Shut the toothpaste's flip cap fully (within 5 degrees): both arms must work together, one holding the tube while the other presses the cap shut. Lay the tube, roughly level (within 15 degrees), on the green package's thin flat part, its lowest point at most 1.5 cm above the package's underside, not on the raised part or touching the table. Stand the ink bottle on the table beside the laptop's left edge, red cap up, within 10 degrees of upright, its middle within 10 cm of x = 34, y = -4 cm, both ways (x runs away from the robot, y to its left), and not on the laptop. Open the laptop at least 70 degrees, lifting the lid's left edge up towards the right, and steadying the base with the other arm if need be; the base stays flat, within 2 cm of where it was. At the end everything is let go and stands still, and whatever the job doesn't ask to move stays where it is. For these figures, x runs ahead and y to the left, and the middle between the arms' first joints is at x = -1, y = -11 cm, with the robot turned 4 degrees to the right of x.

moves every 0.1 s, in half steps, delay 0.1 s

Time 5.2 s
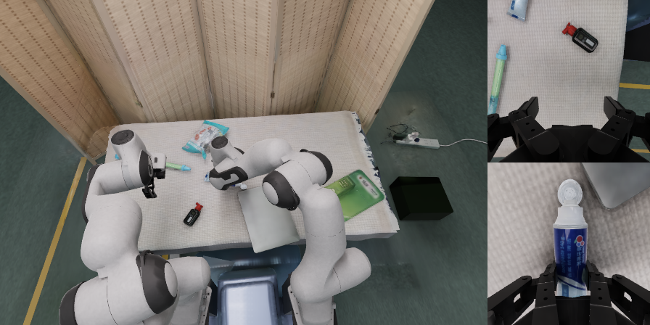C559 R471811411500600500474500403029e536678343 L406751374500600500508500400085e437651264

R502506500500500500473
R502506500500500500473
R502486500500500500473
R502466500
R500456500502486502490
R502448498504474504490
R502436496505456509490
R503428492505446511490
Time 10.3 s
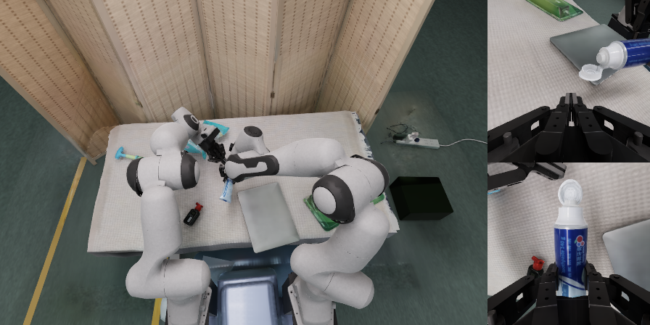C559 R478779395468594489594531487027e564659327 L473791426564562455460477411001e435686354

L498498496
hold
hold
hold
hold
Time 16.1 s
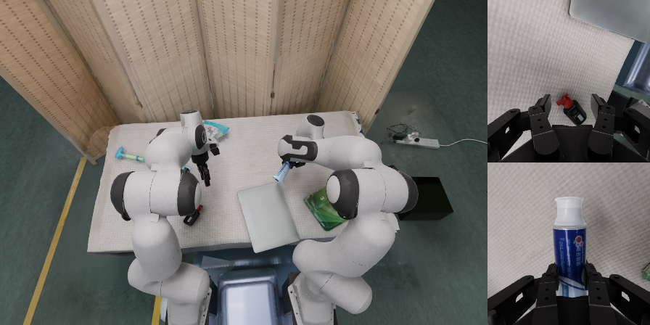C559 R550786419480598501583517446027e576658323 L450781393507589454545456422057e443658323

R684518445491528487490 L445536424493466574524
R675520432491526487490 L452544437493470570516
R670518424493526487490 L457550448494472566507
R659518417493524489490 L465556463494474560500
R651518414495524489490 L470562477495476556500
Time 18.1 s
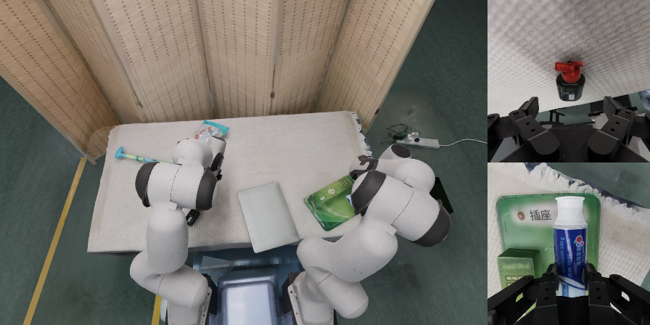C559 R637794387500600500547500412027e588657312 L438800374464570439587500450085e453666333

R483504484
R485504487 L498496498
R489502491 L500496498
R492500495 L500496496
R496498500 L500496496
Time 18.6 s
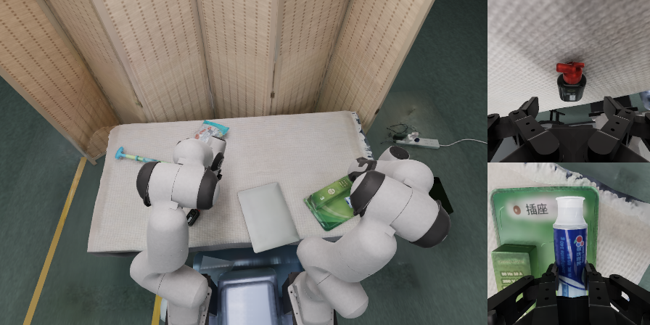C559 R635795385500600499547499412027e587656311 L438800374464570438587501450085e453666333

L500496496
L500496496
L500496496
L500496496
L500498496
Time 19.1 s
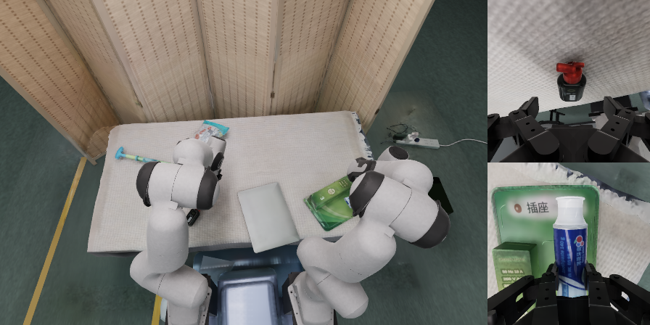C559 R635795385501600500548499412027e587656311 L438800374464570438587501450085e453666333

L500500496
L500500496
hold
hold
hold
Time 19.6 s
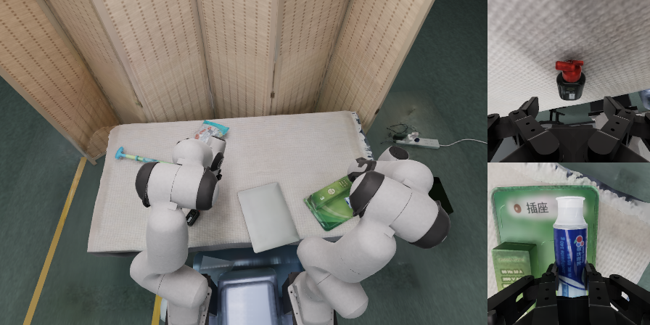C559 R635795385501600500548499412027e587656311 L438799374464570438587501450085e453666332

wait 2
R502520504 L495516489500500498490
R502538504 L488528479500500498490
R504556504 L483540470502500498493
R506570505 L479548468
R506574503 L475550467
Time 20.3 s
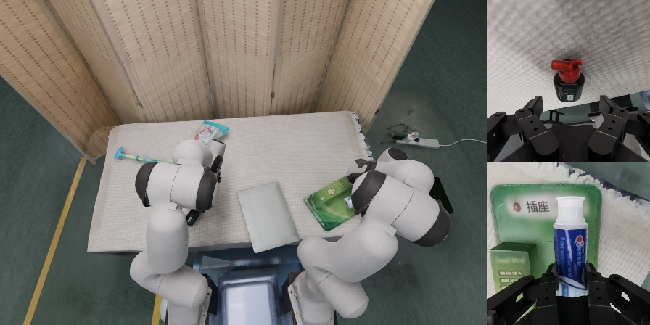C559 R635798385500600500549500413027e589657312 L437802370464570438587500450074e453665332

R506574503 L475548469
R506562505 L476544476
R505552509 L480540482
R507538511 L483532492
R507528511 L486528499
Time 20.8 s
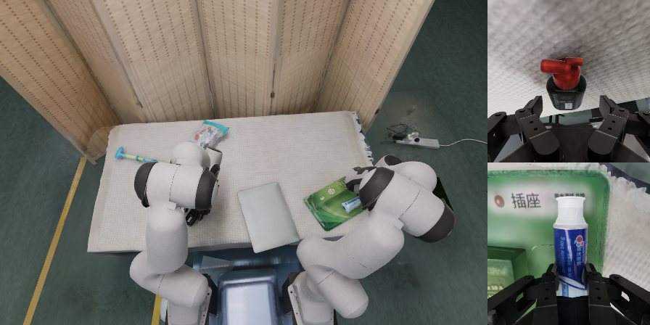C559 R635808384499600500549501413027e595661316 L434808364465570438587499450074e452666333

R509518511 L488522503
R509514509 L489520505
R507510509498504498514 L489518507502500502460
R507510507498504498506 L489518507502500502460
R507510507498504498510 L491518507502500502460
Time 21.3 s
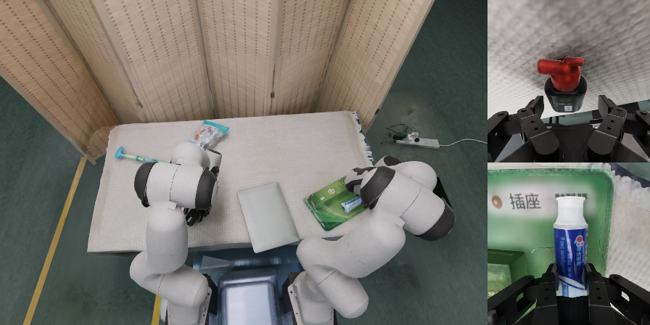C559 R635810385499600500549501413030e597663317 L433809363465570438586499450067e452666333

R505510507 L491518507502498502460
R504512504498502498510 L491518505502498502460
R502510502498500500507 L493514505500498502460
R500508500500500500519 L493514505500498502460
R502504500500500500514 L494514503500498502460
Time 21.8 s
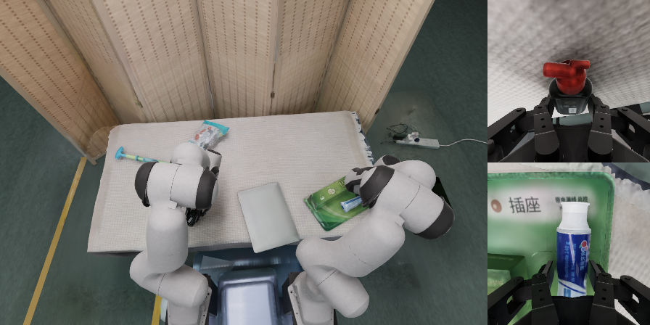C559 R635811386500600500548500412046e597663318 L433809363465571439586499449044e452666333

R502480500500500500511 L494494503500498502460
R500458500 L494474503
R498436498 L494450503
R495418493 L494424503
R489404489 L500402502
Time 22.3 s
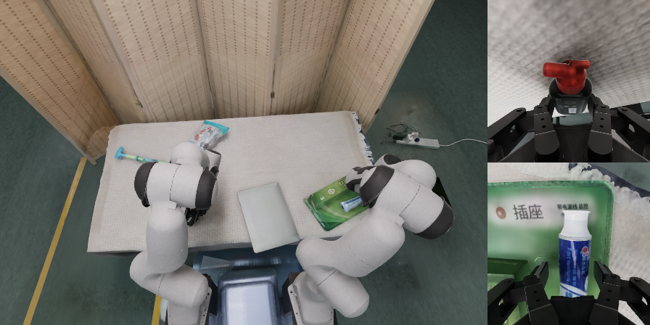C559 R637809387501600501547500412058e596663318 L432808363464571439586500450044e452665332

R487398485 L504390500
R486422483 L504412498
R486446479 L504438496
R484470476497496506500 L503462492
R482486476497496506500 L503478488
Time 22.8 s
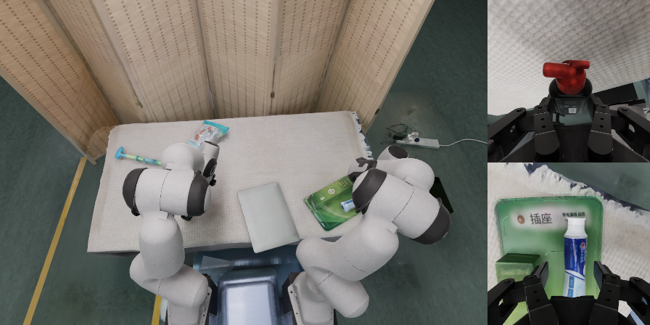C559 R638797389503600501547500412058e590658313 L432796365465571439587500450044e449660325

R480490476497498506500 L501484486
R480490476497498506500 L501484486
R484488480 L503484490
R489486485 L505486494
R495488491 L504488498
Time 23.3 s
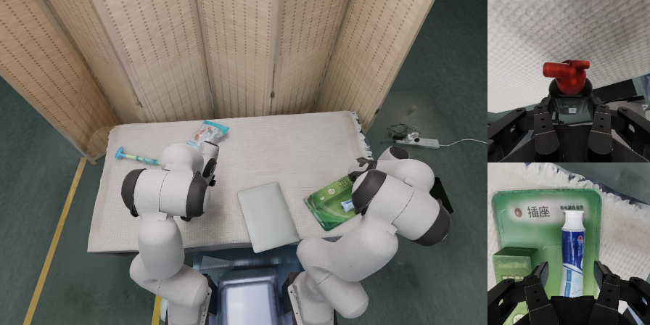C559 R636796386500600500547500412058e589657312 L432795364465570438587500451044e448659324

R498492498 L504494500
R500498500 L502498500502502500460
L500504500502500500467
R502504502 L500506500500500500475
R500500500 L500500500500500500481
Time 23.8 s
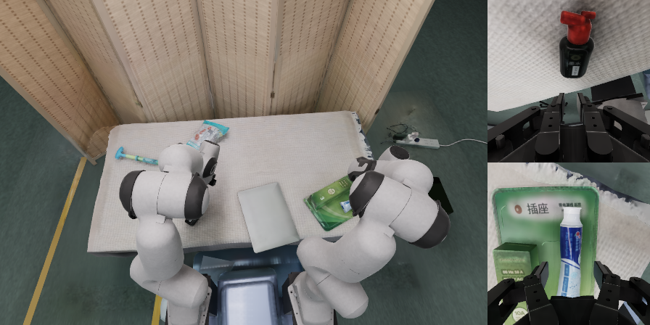C559 R635794385500600500548500412058e587656311 L432793363464570439587500450014e448658323

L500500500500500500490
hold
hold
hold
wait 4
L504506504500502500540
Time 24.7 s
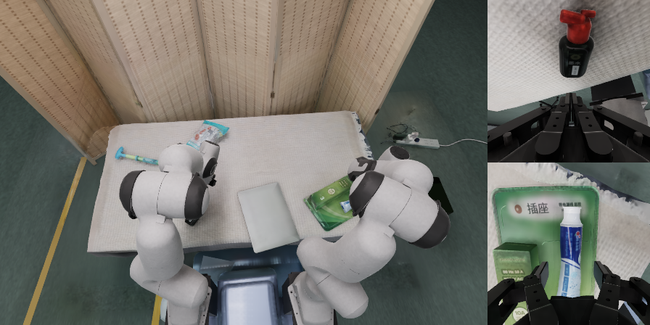C559 R635794385500600500547500412058e587656311 L432793363464570438587500450001e448658323

L509514507500504500540
L513520511500506500540
L515526513500508500540
L514532517502508500540
L514538519502508500540
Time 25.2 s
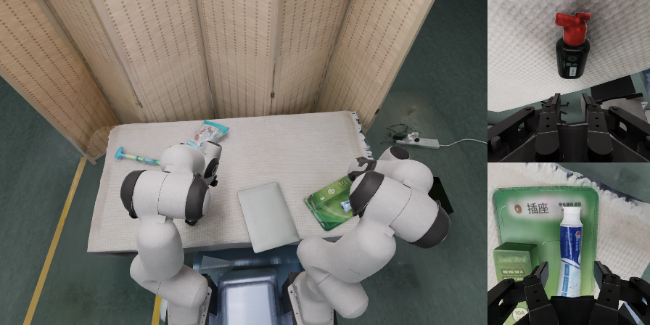C559 R635794385500600500547500412058e587656311 L434793363463570439585500448033e449659323

L514540521500508500540
L516542522500508500533
L508554517500508500525
L501566512500506500517
L495572506500504500508
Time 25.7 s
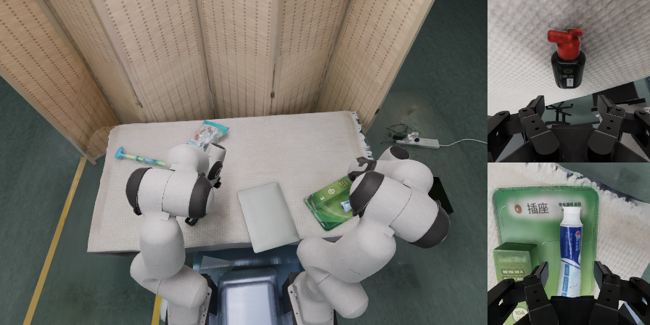C559 R635794385500600500547500412058e587656311 L436798364461571441583500445074e451661326

L492576501
L492568499
L494560497
L496546500
L498536502
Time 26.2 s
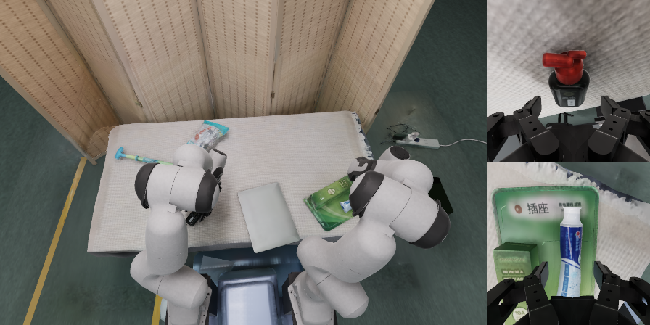C559 R635794385500600500547500412058e587656311 L435807363459570442582500443078e453664331

L498528504
L499522506
L499520506502498498460
L499520506502498498460
L500520504502498498460
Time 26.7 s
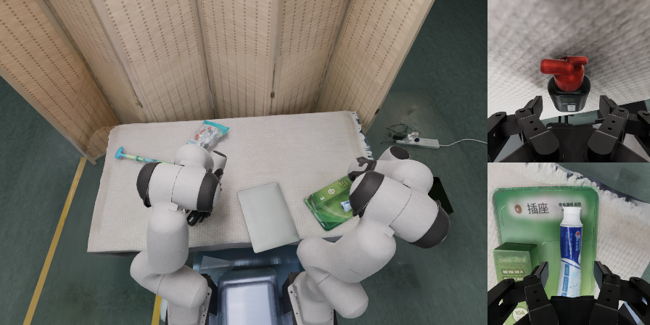C559 R635794385500600500547500412058e587656311 L434809363459570442582500443070e454665332

L498518502500498498460
L498514500500498500460
L500510502500498500460
L500508502500500500460
L500508502500500500460
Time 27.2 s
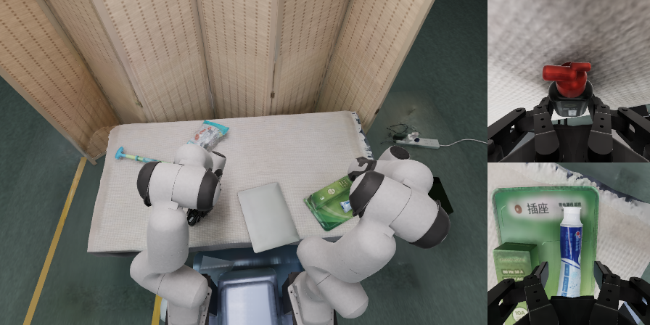C559 R635794385500600500547500412058e587656311 L434810363460571442583500444044e454666333

L500508502500500500460
L500508502
L500508502
L500508502
L500508502
L500508502
L500508502
L500508502
L500508502
L500508502
L500508502
L500508502
L500508502
L500496502
L500484502
L500466502
L500448502
L500424500
L500402498
L500414498
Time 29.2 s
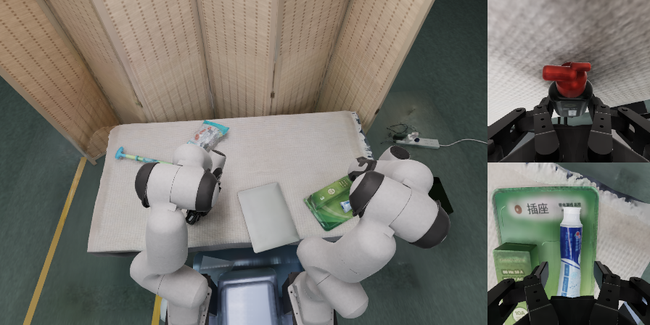C559 R635794385500600500547500412058e587656311 L434807364460571442583501444044e453665331

L500436496
L499458492
L495474485
L495480485
L495480485
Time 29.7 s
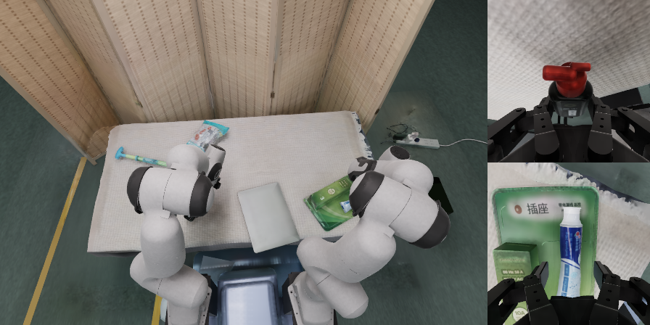C559 R635794385500600500547500412058e587656311 L435800365460572443583501444044e451661326

L497480492
L498484496
L500488498
L500494498
hold
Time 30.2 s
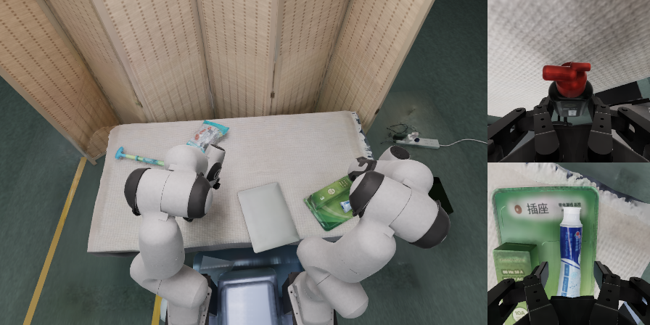C559 R635794385500600500547500412058e587656311 L434797364460571442583501444044e450660325

hold
L500504500
L500504502
L500504504
L500504504
L500504504
L502504504
L502504504
R476498516496502500500 L503494506507506489490
R455494530492504497500 L507482509514510477490
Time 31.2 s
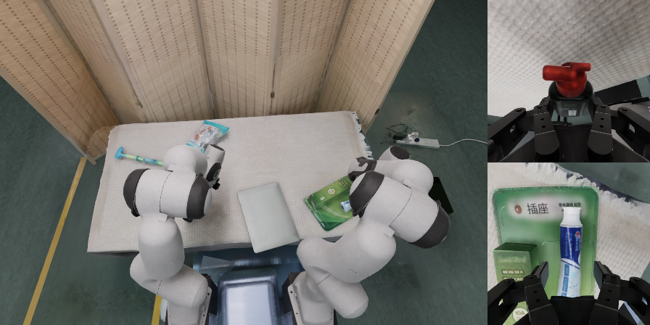C559 R635794385500600500548500412058e586656311 L434797363460571442583500444044e449659323

R423490547488506497500 L515470515524516464490
R404488559486508495500 L521458516530518455490
R386490559483510492460 L530452519537522445490
R376492558481512492460 L538450520540522438490
R367498550481514490460 L548456523543522432490
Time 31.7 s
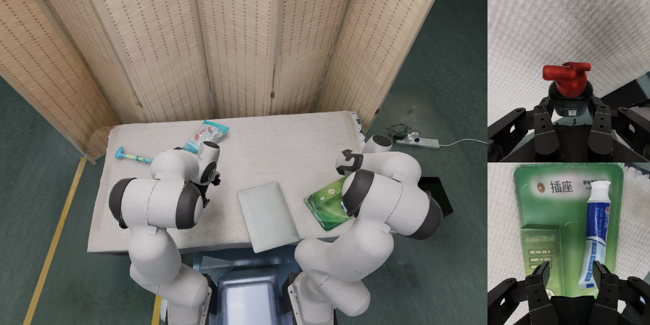C559 R619793393500600492545493411050e583656314 L436793369470585457573492432044e444654314

R361504543481514490460 L554462525545524428490
R356512530479514490464 L559470530545526426490
R353520522479514492474 L561476532547526426490
R354528512479514492483 L561488536547526428490
R357532504479514492493 L559496538547526430490
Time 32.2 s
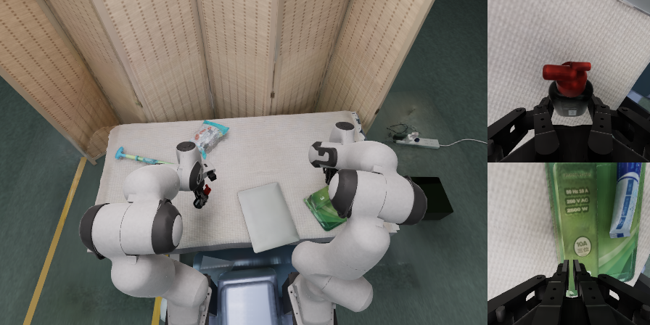C559 R591791399502598479539480410004e576656319 L446788377506598483553482417044e435650298

R364536495481514492500 L557510538547526432490
R370538490481514492500 L553522537544526436490
R381538487483514492500 L543534536544526440490
R389538483485514493499 L533548535544524442490
R405534485486512495499 L523554532541524448490e550528609
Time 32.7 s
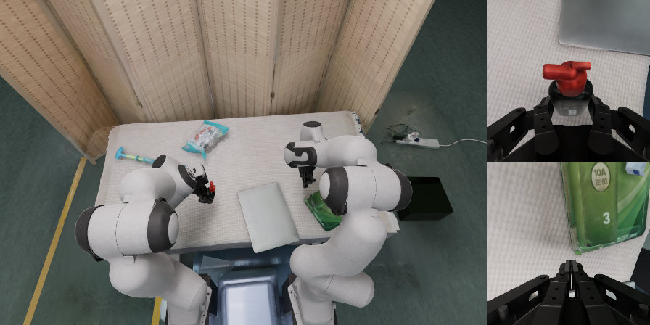C559 R565796396504594466533467411001e572659326 L456790382546589503531487406044e434650300

R417532484488512495499 L519556534539522449490e551536623
R439526490492510497499 L511550537530516461490
R454520496494510497499 L503546534521510474490
R472516501496508500499 L497536532511504485490
R484512504498508500499 L499524528507500491490
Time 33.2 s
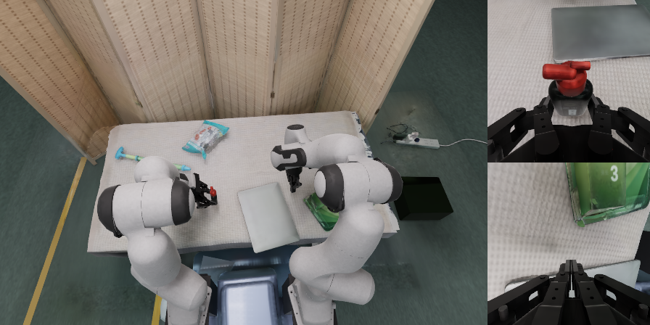C559 R552799392505592461529461413001e570661330 L459798383568573510516498401044e440654315

R489510507500508500499 L500520524505496494490
R491510505500506500499 L502520520505494494490
R491510505500506498499 L502522518503494494490
R491510505500506498499 L502526516502494496490
R491508505 L502526516502494496490
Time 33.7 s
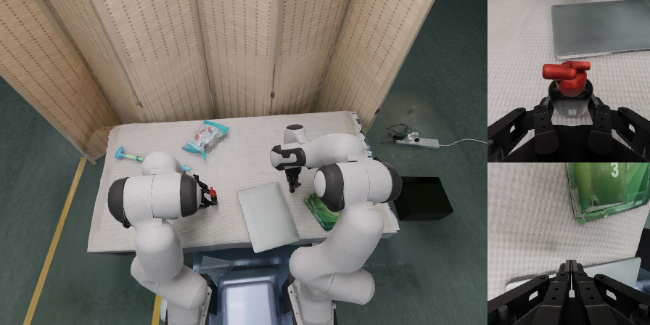C559 R551800392505592460528460412001e570661330 L458802384569572510515500401044e443657321

R493508505 L502526516502494496490
R498504504 L503518514500494496490
L502512516500494496490
R504500502 L502506516503494494490
R506500501 L502506516502494496490
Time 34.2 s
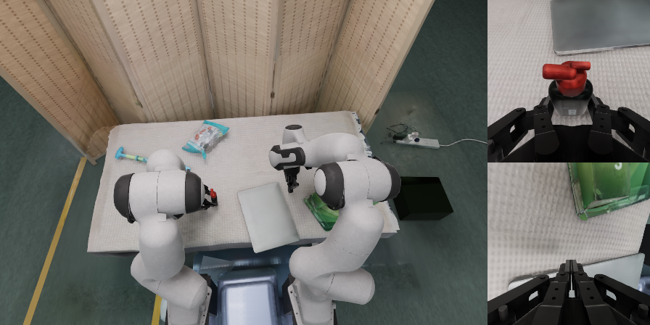C559 R550801392504591460526460412001e570662332 L458805384569572510515500401044e445659324

R506500501 L503506514502494496490
R506500501 L503506514500494496490
L501506512
L499506508
L500504504
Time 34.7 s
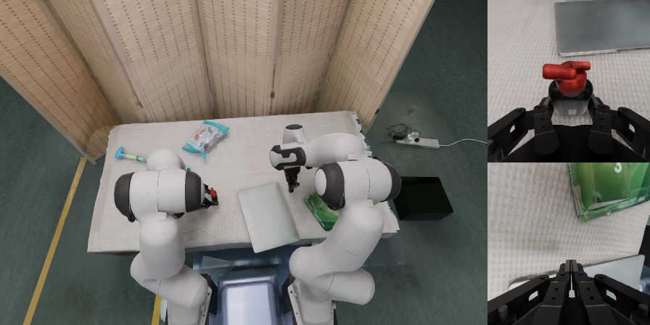C559 R551801393504591460526460412001e570662332 L459805386570571512517500401044e444659325

L500506502
L500506500
L500504500
L498504500
L498504500
L498504500
L498504500
L498504500
L498504498
L498504498
L498504498500500502540
L498504498500500502540
